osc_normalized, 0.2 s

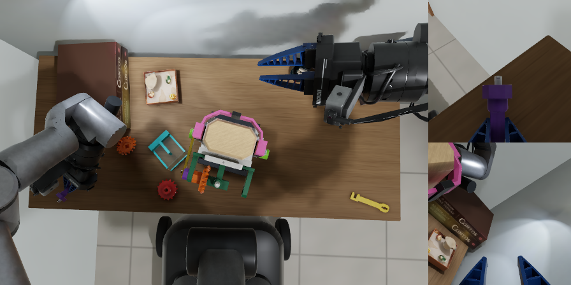R 449 -66 359, 7 96 -27, 60 18 78, 25. L 214 428 60, -62 51 -60, 64 77 0, 10. Camera 292 5 858, 6 4 -100, 1 -100 -4

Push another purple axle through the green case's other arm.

[-0.022, -0.114, -0.028, 0.140, 0.146, -0.156, 0.49, 0.000, 0.000, 0.000, 0.000, 0.000, 0.000, 1.00]
